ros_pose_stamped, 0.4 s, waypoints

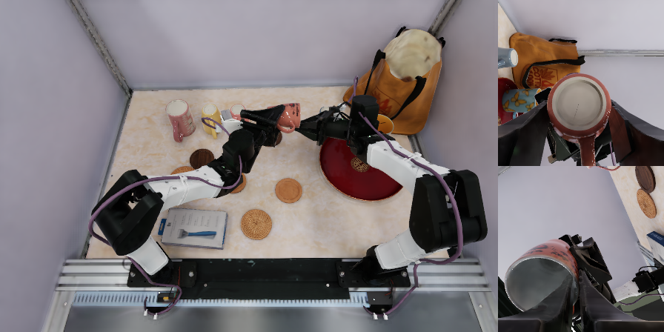R 371 -88 233, 44 86 -25, -50 0 -87, 7. L 382 -39 264, 93 -37 1, -1 0 100, 62. Camera -107 17 855, 49 4 -87, 1 -100 -4
right_pose: {position: {x: 0.3706, y: -0.0883, z: 0.2333}, orientation: {x: -0.706, y: 0.355, z: -0.002, w: 0.613}}
right_gripper: {position: 0.0070}
left_pose: {position: {x: 0.3822, y: -0.0392, z: 0.2636}, orientation: {x: 0.585, y: 0.394, z: 0.397, w: 0.587}}
left_gripper: {position: 0.0622}

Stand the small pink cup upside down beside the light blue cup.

right_pose: {position: {x: 0.3722, y: -0.0910, z: 0.2327}, orientation: {x: -0.704, y: 0.360, z: -0.006, w: 0.613}}
right_gripper: {position: 0.0218}
left_pose: {position: {x: 0.3822, y: -0.0387, z: 0.2622}, orientation: {x: 0.588, y: 0.394, z: 0.398, w: 0.584}}
left_gripper: {position: 0.0219}
